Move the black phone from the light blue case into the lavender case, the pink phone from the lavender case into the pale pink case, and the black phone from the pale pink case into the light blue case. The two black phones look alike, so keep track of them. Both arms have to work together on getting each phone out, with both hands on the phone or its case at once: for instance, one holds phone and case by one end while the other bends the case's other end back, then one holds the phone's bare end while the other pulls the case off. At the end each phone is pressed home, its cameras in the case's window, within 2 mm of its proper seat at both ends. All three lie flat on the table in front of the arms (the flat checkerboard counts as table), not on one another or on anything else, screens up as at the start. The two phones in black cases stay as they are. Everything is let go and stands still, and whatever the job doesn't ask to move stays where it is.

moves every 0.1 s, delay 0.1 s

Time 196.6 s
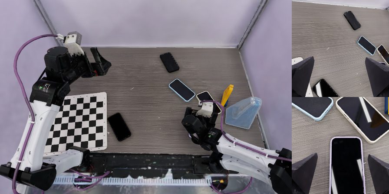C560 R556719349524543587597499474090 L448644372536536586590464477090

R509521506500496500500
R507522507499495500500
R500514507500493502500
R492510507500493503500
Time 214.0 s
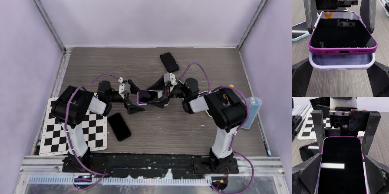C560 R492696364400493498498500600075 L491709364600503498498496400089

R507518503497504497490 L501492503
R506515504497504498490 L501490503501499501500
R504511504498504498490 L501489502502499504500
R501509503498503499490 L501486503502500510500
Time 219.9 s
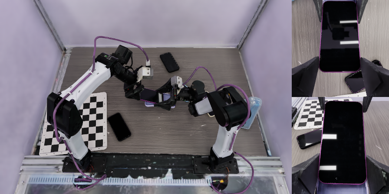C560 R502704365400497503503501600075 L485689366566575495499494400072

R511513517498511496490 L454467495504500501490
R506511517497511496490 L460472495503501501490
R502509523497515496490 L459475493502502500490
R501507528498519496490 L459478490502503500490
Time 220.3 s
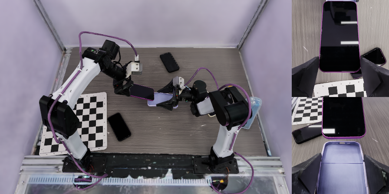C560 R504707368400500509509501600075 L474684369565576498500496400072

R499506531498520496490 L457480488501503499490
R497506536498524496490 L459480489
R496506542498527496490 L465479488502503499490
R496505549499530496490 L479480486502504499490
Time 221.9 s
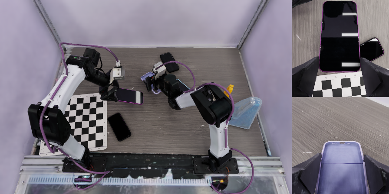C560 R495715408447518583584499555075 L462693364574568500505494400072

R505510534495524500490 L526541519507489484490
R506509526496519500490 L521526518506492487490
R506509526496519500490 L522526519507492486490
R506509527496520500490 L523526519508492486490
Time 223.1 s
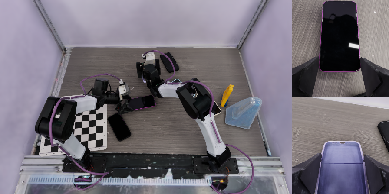C560 R491718429488524596599499512075 L474725369587545520524496403072

R511529514496516500490 L505517508505498497490
R513528506497511500490 L504513504504499498490
R511523505499508501490 L503513502503499499490
R508520506500507501490 L502515499
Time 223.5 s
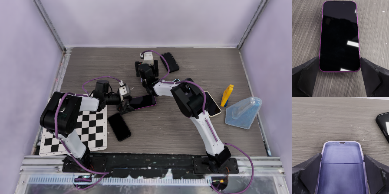C560 R492725431497528596600498504075 L475727371588542522525499403072

R507517506501506502490 L501516497
R507516506500505502490 L501515496
R507518506500505501490 L501514496
R507520506499505501490 L501512497
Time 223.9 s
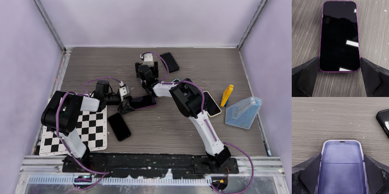C560 R492727431498527596600498503075 L475728372588541523525500403072

R507523506499505501490 L501512497
R507524505499504501490 L501512496
R508523504498504500490 L501512496
R508522504498504500490 L501511497
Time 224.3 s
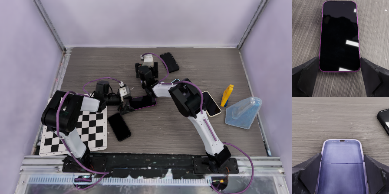C560 R492728432498526597600500502075 L475730371588542522525499403072

R509521503497504499490 L501505500
R509520503497504499490 L500501503
R509520503497504499490 L499501502
R509520503497504499490 L498501503
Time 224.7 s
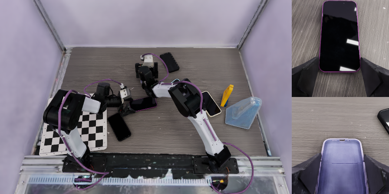C560 R492728432498526597600500502075 L475731370589541522524499403072

R508519503497504499490 L498501502
R508516501497503498490 L498501502
R506514499497502498490 L498501502
R506511499497501498490 L499501502
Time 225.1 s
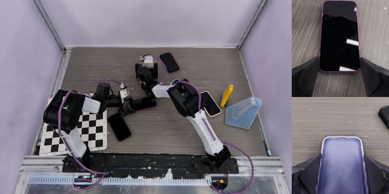C560 R492731432500526597600501500075 L475731370589541522525499403072

R506508499498501498490 L499501501
R506507499498501498490
R506507499498501498490
R506507499
R506507499
R505507499
R505507499
R505507499
R505507499
R505506499
R505506499
R505506499
R505505499
R504505499
R504504499
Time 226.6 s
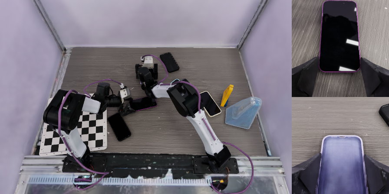C560 R492731432500526596600501500075 L475731371588541523525500403072

R503503499
R503502499
R502502499
R502502499
R502502500
R502502500
R502502500
R502502499
R502502499
R502502499
R502502499499500499515 L500500500499500500519
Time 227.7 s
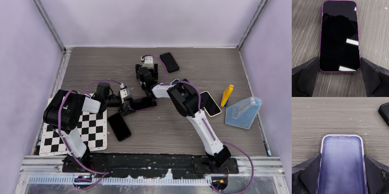C560 R492732432500527596600500500075 L475731371588541523525500403072

R502502499499500499515 L500500500499500500519
R502502499500500499514 L500500500500500500517
R497499499 L501498498
R492499497 L502498498
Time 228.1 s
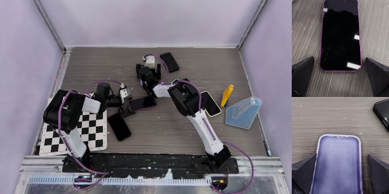C560 R495733433503528596600500497089 L475732371587543524527500404089

R492499496 L502498498
R492499497 L502498498
R492493497 L502492499
R492487499 L502486500
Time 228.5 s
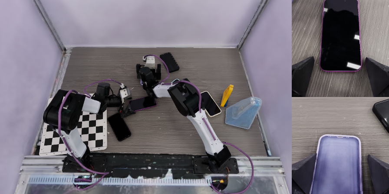C560 R495733433503527596600500497089 L475732371587543524527500404089

R493477500 L502480501
R493468501 L503474503
R492450502 L504467505502502498500
R491433503 L504462508502502498500
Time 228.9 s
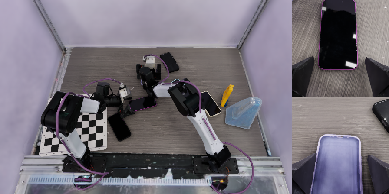C560 R496733432503528596600499497089 L474729370587543524527499404089

R495413500501496502500 L501451507501501498500
R494416502504496505500 L500460504
R491418506508496508500 L500472501
R485422510513497512500 L501487499
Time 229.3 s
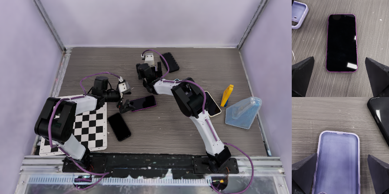C560 R498730429505539592599489499089 L475719372587542525527501404089

R484429513514497513500 L501495500
R483429514515498514500 L502493502
R482428515515498515500 L502492504
R483428515516498515500 L502492504
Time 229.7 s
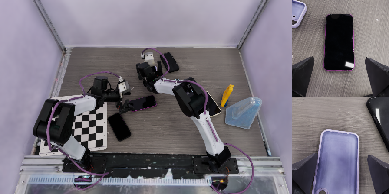C560 R498729428504541591599487501089 L475718371587543523526498404089

R484432515515499514500 L501493504
R492421509513497512500 L497479502501499500500
R508440498508492509500 L483475499500495501500
R523465486502488505500 L470469498500491503500
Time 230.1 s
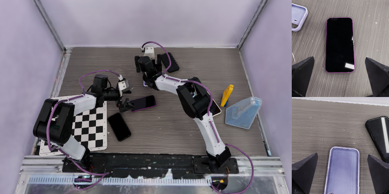C560 R495707431497530595600498504089 L474714371588542523526498404089

R536494479497485501500 L461471496500488504500
R538522477494483497500 L458478493498487505500
R534537475493481496500 L457485491496487506500
R529539473493479496500 L456489491495486507500
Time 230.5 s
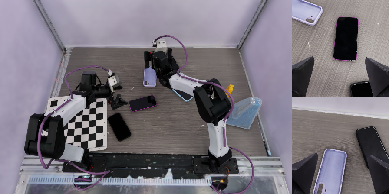C560 R508702424485531594599501515089 L463703371584542534538500407089

R527532472494478497500 L457489492496486507500
R527523473496477498500 L458489493496487507500
R527519474498478499500 L460490493496487507500
R527520473498478498500 L467493494496489507500
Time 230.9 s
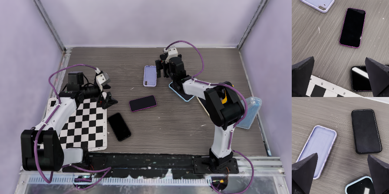C560 R520708417471538588595501531089 L450697370578546544550499413089

R526525471497477498500 L474497494496492506500
R526527469496477497500 L480500494496494506500
R523529470496478497500 L485503496497495505500
R519528472496480497500 L490504498498496505500
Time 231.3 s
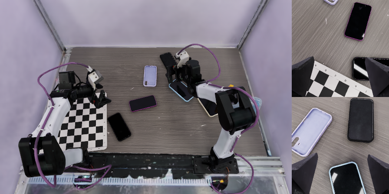C560 R531711410457540581589501546089 L444695368574549547555497416089

R513528474496481498500 L493504499500497504500
R509528476496484498500 L494503501500498504500
R507527477495486498500 L494503501501498504500
R505526479495489498500 L494503501500498504500
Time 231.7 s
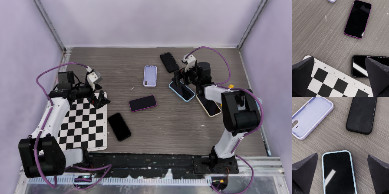C560 R536713406448540575582500557089 L444695368573550546555497417089

R502526482495491498500 L495502502501498503500
R501529483494494499500 L496502501501498502500
R500532484494495499500 L497500501
R501534485494496499500
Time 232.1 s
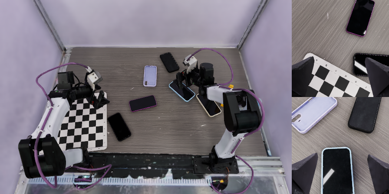C560 R537714405444540572579499562089 L443696368571551548557499418089

R502535487494497499500
R501533490495498499500 L501502500
R501532490495498499500 L501502500
R501532490494498499500 L501502500
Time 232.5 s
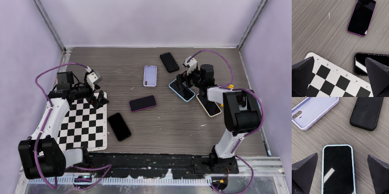C560 R537715404443540572578498562089 L442695368571551549557499418089

R500532490493498499500 L501502500
R500532490493498499500 L501502500
R501533490493498499500 L501502500
R501530490493498499500 L501502500
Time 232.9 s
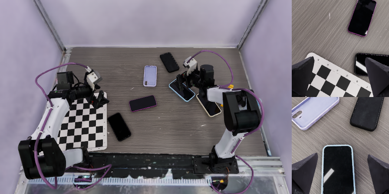C560 R537718403443541571577499563089 L442695368571551549557500418089

R501520493495499499500 L501503499
R500506498 L501503499
R499498500 L501503498
R499498501 L501502499
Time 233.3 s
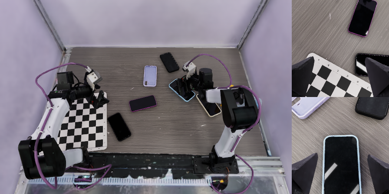C560 R537724401442545568577502564089 L442696368571551549557500418089

R499498501
R499498501
R499498501
R499498501
R499498501
R500498501
R500498501
R500498501
hold
R500498501
R497503501501498501500
R494509501501496501500
R494513501501495500500
R495518500500496500500
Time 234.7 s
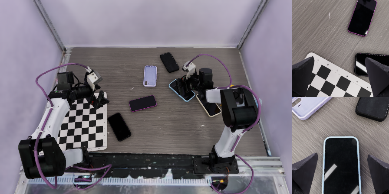C560 R537725402441544568576501565089 L442696368571551549557500418089

R497514500
R498511501
R498510500
R498512499
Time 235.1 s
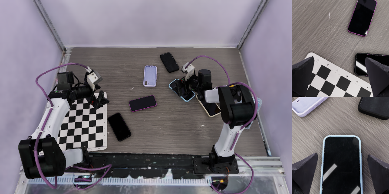C560 R536727402440544567575501566089 L442696368571551549557500418089

R499515498
R499516497
R499516496
R499514495
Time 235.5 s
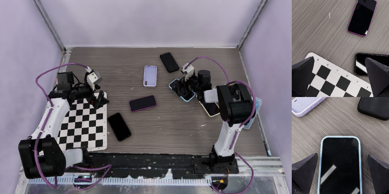C560 R536729403440543568575501566089 L442696368571551549557500418089

R499511495
R499509495
R499509495
R499510494
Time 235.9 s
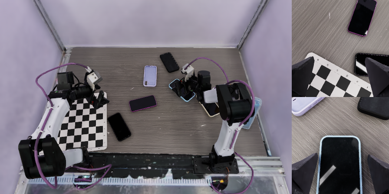C560 R536730403440543568575500566089 L442696368571551549557500418089

R499509495
R500506496
R499502498
hold
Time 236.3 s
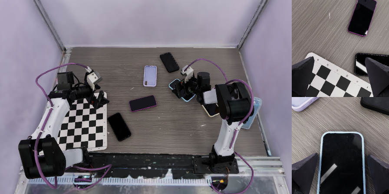C560 R536732402440544566574501567089 L442696368571551549557500418089

hold
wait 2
R500499500500500500460 L505500499500503500500
R500499500500500500460 L510501499500506500500
R500499500500500500460 L521502498501512499500
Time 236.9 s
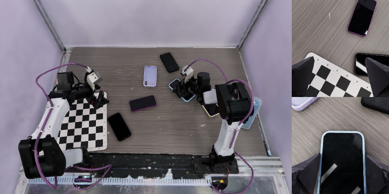C560 R536732402440544566574501567075 L443696368571551548556499417089

R500499500500500500460 L530502498502517498500
R499494501500500500460 L536500499503522498500
R499488503500500500460 L538497501505524497500
R499479504 L540493502507525496500
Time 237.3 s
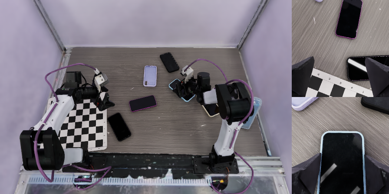C560 R536732402440544566574501567075 L453701366580551532540494409089

R499470505 L540492501507525496500
R498456504 L537492499506523496500
R496442505502499501490 L533492500505521496500
R495430508505498501490 L528493499505519496500
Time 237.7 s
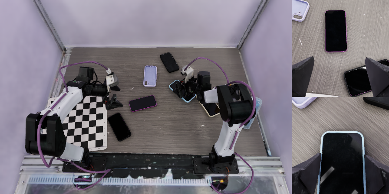C560 R536729399440548564574505567075 L465701366587548514518496402089

R484438500506492501490 L529494499504517496500
R473454487505486501490 L531496499504515497500
R471472481503485501490 L528496499503511497500
R467477475502482501490 L523495500503507498500
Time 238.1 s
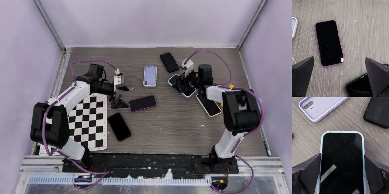C560 R531718397434547559568503573075 L474703365589546500503495400089

R468473475503482502490 L519494504504503498500
R471468478505483502490 L516493507504501498500
R468464476505481503490 L511493508504500498500
R466463475505480503490 L506495507
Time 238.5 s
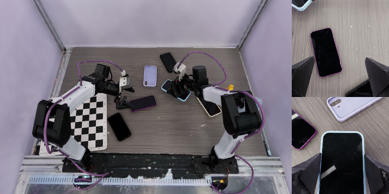C560 R522717389426548547555505583075 L479703364590544498499497400089

R469465478505482503490 L502497506
R467462478506481503490 L501498505
R466460476506481503490 L501498504
R469460479506482503490 L500498503
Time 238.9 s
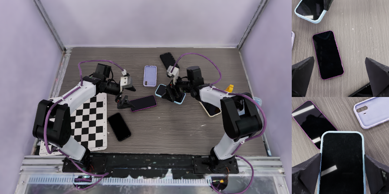C560 R513715381419548533540506591075 L479702365590544499499498400089

R467459477506481504490 L500498503
R468461476505481504490 L500498502
R470463477505482504490 L500498502
R472464478504484504490 L500498502
